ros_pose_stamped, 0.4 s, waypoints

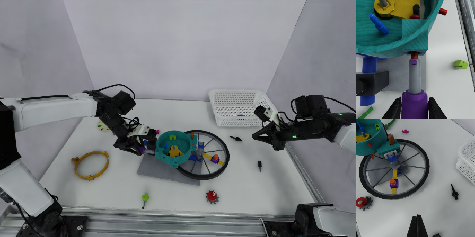R 256 -279 212, 42 62 -67, 83 -56 0, 0. L 239 153 139, -8 -49 -87, -99 17 0, 27. Camera -174 11 666, 75 0 -66, 2 -100 2
right_pose: {position: {x: 0.2556, y: -0.2790, z: 0.2116}, orientation: {x: -0.807, y: -0.427, z: -0.360, w: 0.191}}
right_gripper: {position: 0.0000}
left_pose: {position: {x: 0.2392, y: 0.1534, z: 0.1391}, orientation: {x: 0.622, y: -0.739, z: 0.165, w: 0.196}}
left_gripper: {position: 0.0273}

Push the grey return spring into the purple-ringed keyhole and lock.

right_pose: {position: {x: 0.2556, y: -0.2790, z: 0.2117}, orientation: {x: -0.807, y: -0.427, z: -0.361, w: 0.191}}
left_pose: {position: {x: 0.2402, y: 0.1524, z: 0.1398}, orientation: {x: 0.621, y: -0.740, z: 0.168, w: 0.197}}
left_gripper: {position: 0.0000}
